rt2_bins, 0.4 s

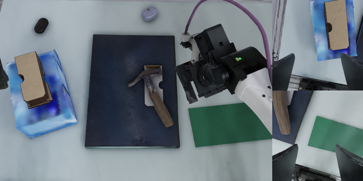R 299 -169 168, 33 14 -93, 41 -91 1, 69. L 266 359 293, 63 14 -76, 22 -98 0, 84. Camera -4 2 880, 39 1 -92, 2 -100 0

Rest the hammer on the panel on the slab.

0 126 118 133 127 127 128 47 128 128 128 128 128 128 4
